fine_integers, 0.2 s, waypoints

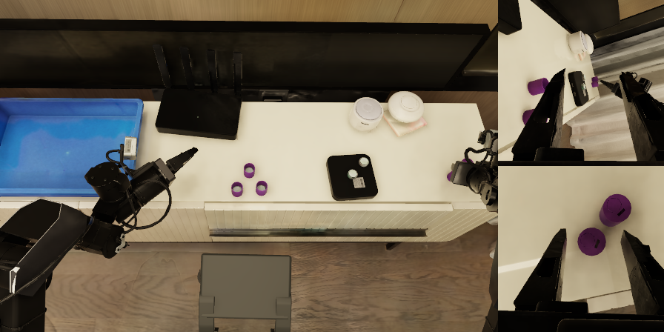R 552 -509 61, 64 -13 -75, -20 -98 1, 42. L 521 123 144, 70 -71 -5, -22 -29 93, 41. Camera 150 1 854, 44 0 -90, 3 -100 2
55216,-50910,6057,28596,-2796,10686,4204,52129,12258,14400,16638,3457,8750,4136

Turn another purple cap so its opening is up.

55123,-50845,4088,28711,-2682,10626,4226,52148,12211,14484,16622,3399,8849,4188
